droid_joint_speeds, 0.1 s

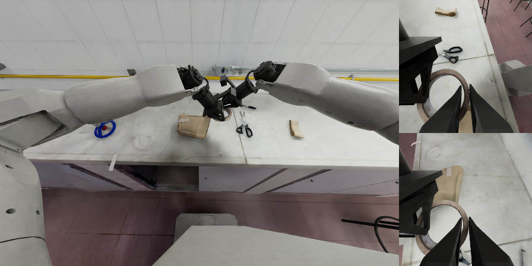R joints -86 -51 86 102 -57 -43 41, 598 -47 143, 11 64 -76, 98 -18 0, 14. L joints 89 44 -90 -106 53 37 49, 516 -41 140, -10 -63 -77, -99 17 -1, 15. Torso joints -380. Base. Head 0 52. Camera 159 60 497, 60 0 -80, 0 -100 0

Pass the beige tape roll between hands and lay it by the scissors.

[0.02, -0.01, -0.02, -0.01, 0.00, 0.05, 0.02, 1.00, 0.00, 0.00, 0.00, 0.00, 0.00, 0.00, -0.01, 0.88, 0.000, 0.000, 0.000, 0.00, 0.00, 0.00]
